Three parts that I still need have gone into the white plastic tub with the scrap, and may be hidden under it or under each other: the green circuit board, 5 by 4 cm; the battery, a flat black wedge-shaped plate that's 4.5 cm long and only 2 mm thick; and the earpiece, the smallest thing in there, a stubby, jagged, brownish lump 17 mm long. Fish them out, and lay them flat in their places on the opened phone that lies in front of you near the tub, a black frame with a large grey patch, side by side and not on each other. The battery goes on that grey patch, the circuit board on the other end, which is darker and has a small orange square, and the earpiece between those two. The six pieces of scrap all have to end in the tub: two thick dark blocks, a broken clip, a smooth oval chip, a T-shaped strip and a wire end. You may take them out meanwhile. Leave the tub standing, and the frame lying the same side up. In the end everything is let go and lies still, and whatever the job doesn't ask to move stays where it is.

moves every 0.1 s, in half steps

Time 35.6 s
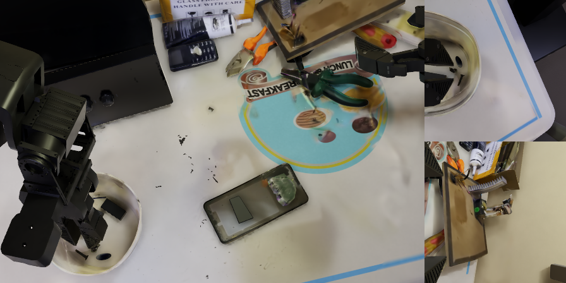C571 R560662353461560570587500549108e586652234 L448684269499596472402505519018e398594249

L504522493
L505518495
L503520496
L504520493
L505516495
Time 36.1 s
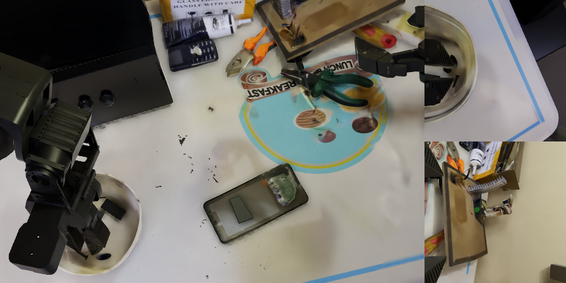C571 R560662353461560570587500549108e586652234 L448689268499596472402505519018e398597249

L505514497
L503514496
L503514496
L505514497
L504508499
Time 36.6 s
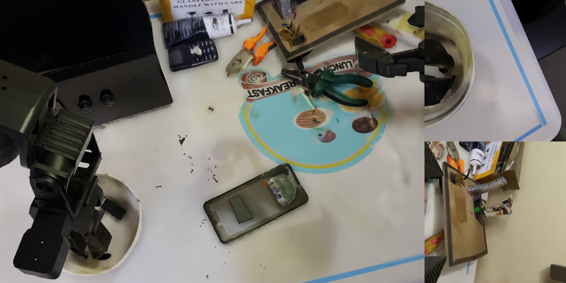C571 R560662353461560570587500549108e586652234 L448692267499596472402505519018e398599248

L504502501
hold
hold
hold
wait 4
L500508498
